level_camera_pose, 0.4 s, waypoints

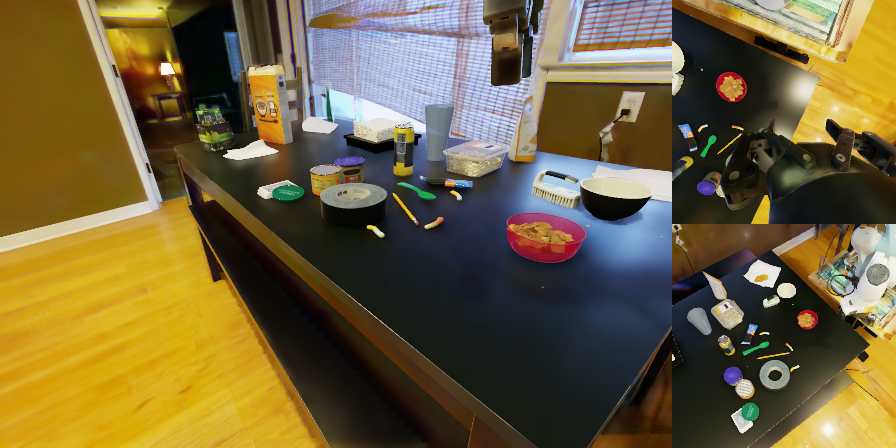R 166 31 334, 8 99 -8, -54 -2 -84, 88. Camera 330, -3 45 89, 100 7 0
R541508333508599492446498416088

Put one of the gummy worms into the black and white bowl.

R529535366503600495420500439068
